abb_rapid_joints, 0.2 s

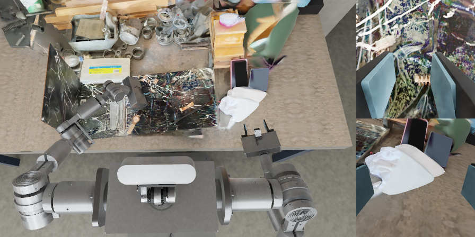R joints 59 -85 72 118 -46 -25 -153, 312 -409 137, 93 1 -37, 13 -95 29, 82. L joints -128 -89 148 -64 -46 56 26, 520 112 30, 19 -51 -84, -94 -34 -1, 32. Camera -8 -44 1207, 32 0 -95, -2 -100 0
T_ROB_R: MoveAbsJ [58.8,-84.6,72.3,118.1,-45.9,-25.2,-153.1], vmax, fine, tool0;
T_ROB_R: g_MoveTo 82.0;
T_ROB_L: MoveAbsJ [-128.1,-89.0,147.7,-63.9,-45.5,55.8,26.1], vmax, fine, tool0;
T_ROB_L: g_MoveTo 32.1;

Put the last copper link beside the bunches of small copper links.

T_ROB_L: MoveAbsJ [-127.8,-88.7,148.5,-64.6,-45.7,55.6,26.8], vmax, fine, tool0;
T_ROB_L: g_MoveTo 32.6;
